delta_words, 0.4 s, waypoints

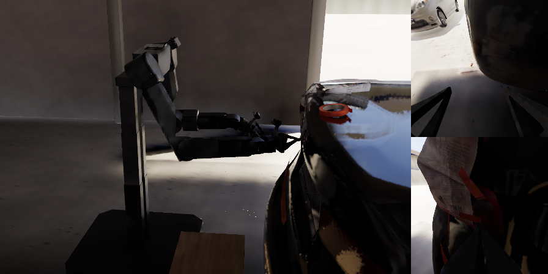R 390 711 1913, 95 -4 30, 30 -2 -95, 1. L 294 842 2302, 86 52 -2, -10 13 -99, 99. Base. Camera 1590, 0 34 94, 100 0 0

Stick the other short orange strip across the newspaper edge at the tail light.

R right 2 up 1 near 3 cw 1 open 21 B500500500
